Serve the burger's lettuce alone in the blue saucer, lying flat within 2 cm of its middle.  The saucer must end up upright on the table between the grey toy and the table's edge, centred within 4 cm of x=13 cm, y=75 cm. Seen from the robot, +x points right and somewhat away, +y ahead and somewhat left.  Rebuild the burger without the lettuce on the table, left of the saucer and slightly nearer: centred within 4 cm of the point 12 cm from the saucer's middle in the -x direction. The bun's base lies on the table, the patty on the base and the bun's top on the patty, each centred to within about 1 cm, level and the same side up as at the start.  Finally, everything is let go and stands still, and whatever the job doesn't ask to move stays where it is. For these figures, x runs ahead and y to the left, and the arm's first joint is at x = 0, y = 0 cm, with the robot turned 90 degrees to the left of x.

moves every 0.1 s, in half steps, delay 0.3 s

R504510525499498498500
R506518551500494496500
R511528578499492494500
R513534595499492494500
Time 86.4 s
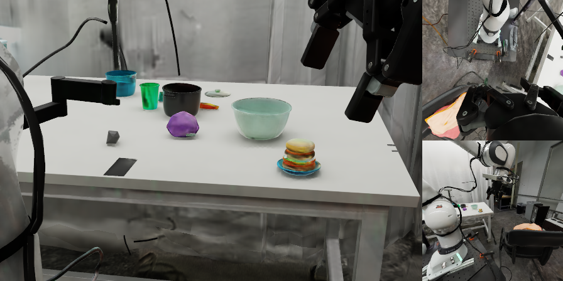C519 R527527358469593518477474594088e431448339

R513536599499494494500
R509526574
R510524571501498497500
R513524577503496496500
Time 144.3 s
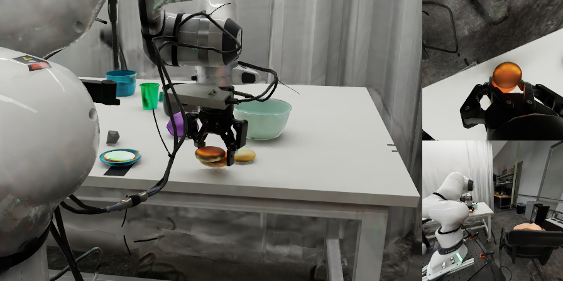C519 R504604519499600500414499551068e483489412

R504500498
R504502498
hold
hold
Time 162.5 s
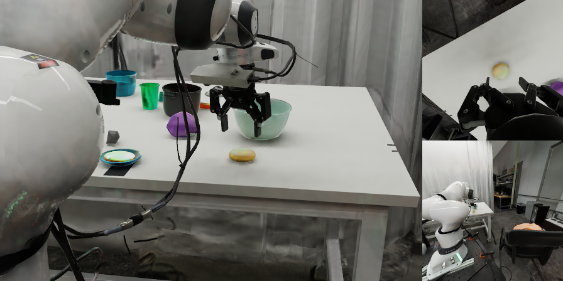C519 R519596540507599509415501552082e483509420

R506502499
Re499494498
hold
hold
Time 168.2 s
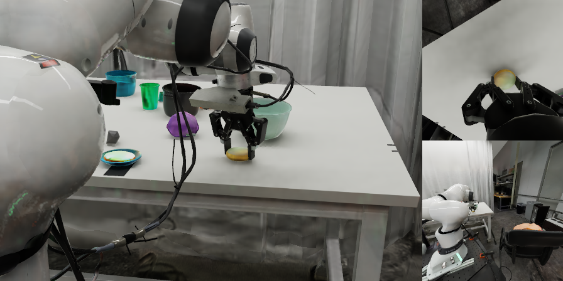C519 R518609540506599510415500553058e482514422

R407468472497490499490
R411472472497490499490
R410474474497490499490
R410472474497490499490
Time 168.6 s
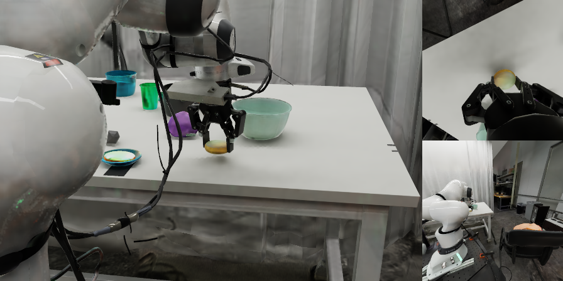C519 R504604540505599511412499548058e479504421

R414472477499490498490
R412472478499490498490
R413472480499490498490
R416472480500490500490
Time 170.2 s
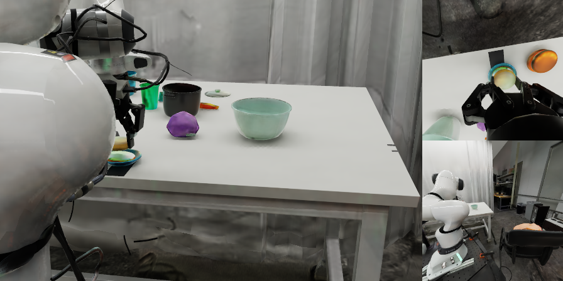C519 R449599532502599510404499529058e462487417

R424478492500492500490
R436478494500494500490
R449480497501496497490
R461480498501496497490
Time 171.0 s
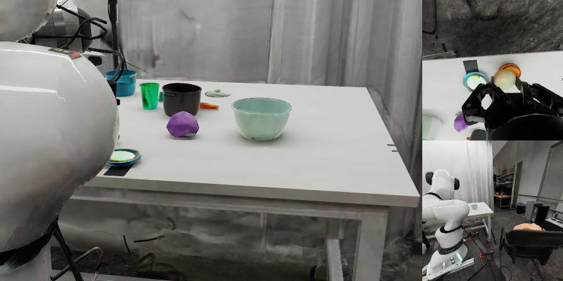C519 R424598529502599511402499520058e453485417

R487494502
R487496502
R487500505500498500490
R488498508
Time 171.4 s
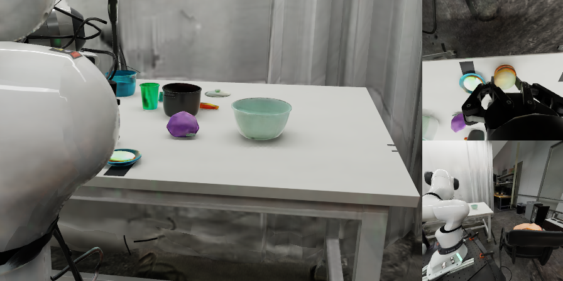C519 R421598528502599511402500519058e452485417

R492496511
R495494512
R497494513
R497494513
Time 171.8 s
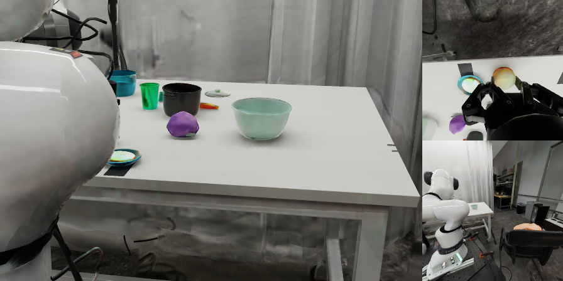C519 R420599527502599510402500519058e451485417

R497494513
R497494513
R498494510
R497498508
R497500504
R498502501
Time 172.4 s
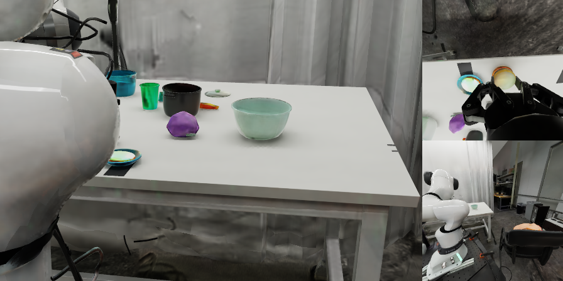C519 R419598528502599511402500519058e451485417

R502502499
hold
R503500496
R503498496
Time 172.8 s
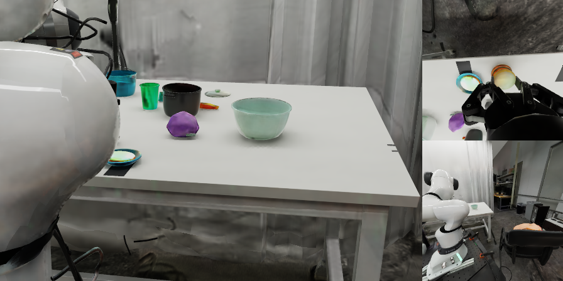C519 R419598529502599512402499519058e451486417

R503498496
hold
hold
hold
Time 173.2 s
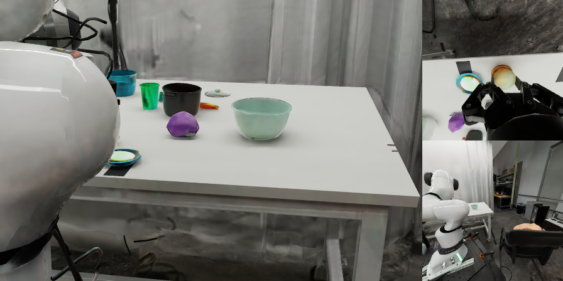C519 R419598529502599511402500519058e451486417

R501506502
R501514506
R501514506
R501512506
R500508504500500500529
R500504504500500500529
R499504503500500500529
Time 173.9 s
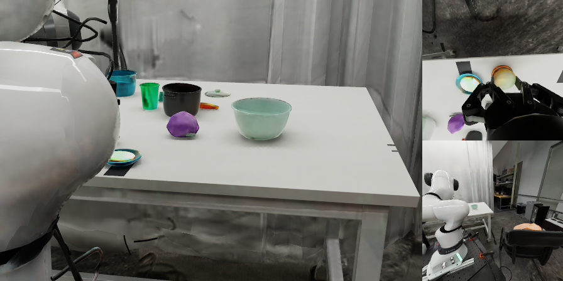C519 R419599529502599511402500518058e451487418

R499502503500500500521
R500500500500500500512
R500500500
hold
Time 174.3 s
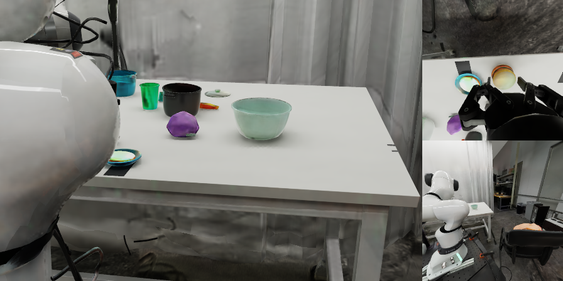C519 R419600529502599511402500519081e451488418

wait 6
R500478500
R500458500
R502424499
R500394496
R500392491
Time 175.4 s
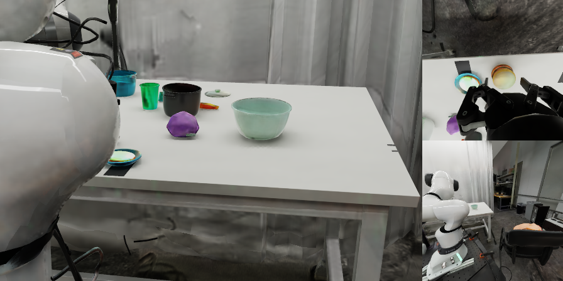C519 R419600530502599511402500519088e451488418

R498400487
R498436483
R498468483
R499490485
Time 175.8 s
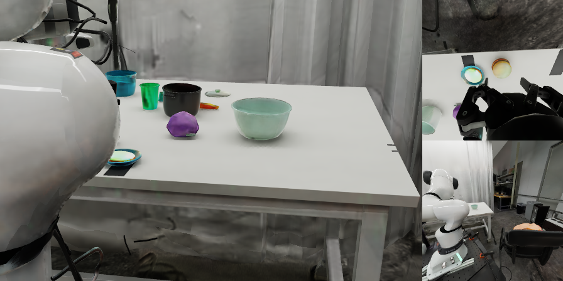C519 R420587532504599512402501518088e450484416

R499500485498502505500
R497500486498502505500
R497500486
R499498489
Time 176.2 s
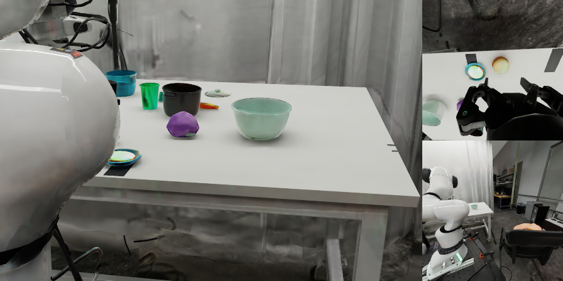C519 R420581531504599512402502518088e450481414

R500496491
R500494496
R499494498
R498496501
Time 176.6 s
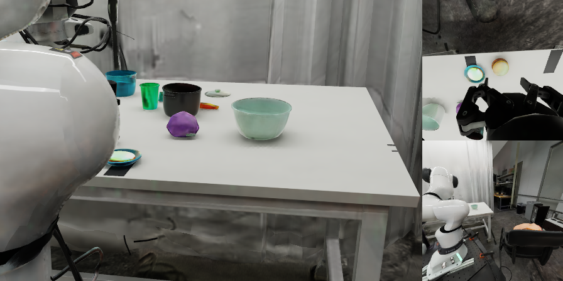C519 R419582530502599510402500519088e451481414

hold
R500502504
R500502504
R502502504
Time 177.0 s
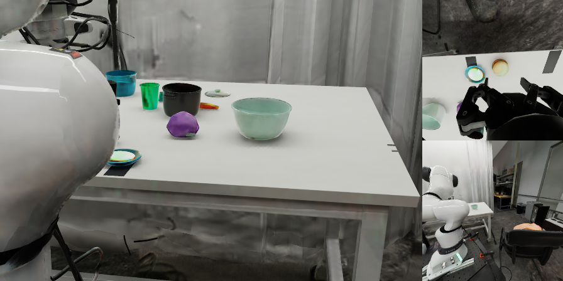C519 R419581529502599511402500519088e451479413

R500502504
hold
hold
hold
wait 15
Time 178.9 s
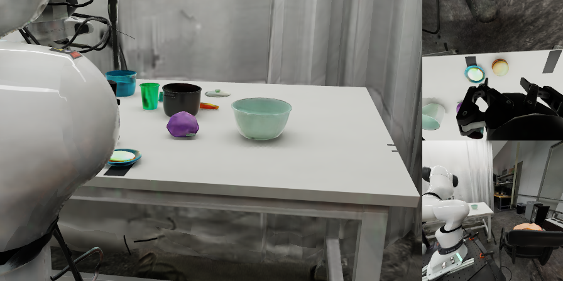C519 R419581529502599511402500519088e451480413

hold
hold
hold
hold
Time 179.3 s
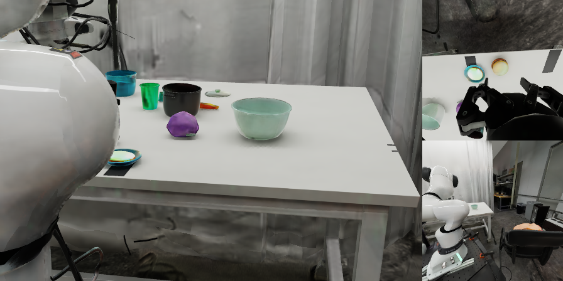C519 R419581530502599511402499519088e451480413

done
